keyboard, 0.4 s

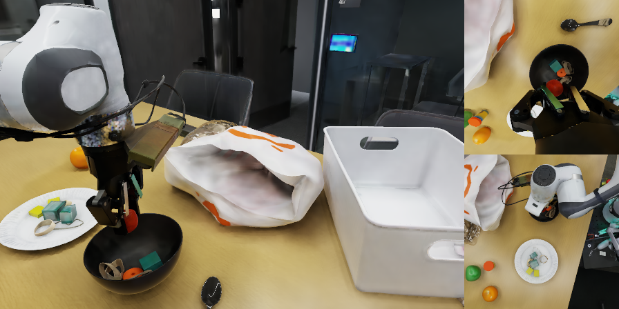R -198 342 422, -1 100 4, -16 4 -99, 42. Camera 447, -1 45 89, 100 3 0

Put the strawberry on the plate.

> a43 r1 w14 x40
